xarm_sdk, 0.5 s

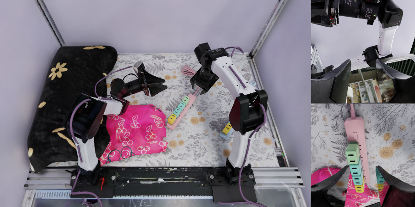R 383 -181 153, 22 -8 -97, -66 -75 -9, 43. L 335 -5 268, 25 -94 22, -1 22 97, 43. Camera -178 19 964, 51 1 -86, 0 -100 -1
right.set_servo_cartesian([383.2, -180.6, 153.3, -174.7, -12.7, -42.5])
right.set_gripper_position(422)
left.set_servo_cartesian([335.1, -5.2, 267.9, 77.5, 2.8, 14.4])
left.set_gripper_position(424)

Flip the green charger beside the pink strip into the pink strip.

right.set_servo_cartesian([341.0, -271.0, 204.5, -161.3, -20.3, -58.8])
right.set_gripper_position(430)
left.set_servo_cartesian([335.1, -5.2, 267.9, 77.4, 2.7, 14.4])
left.set_gripper_position(433)
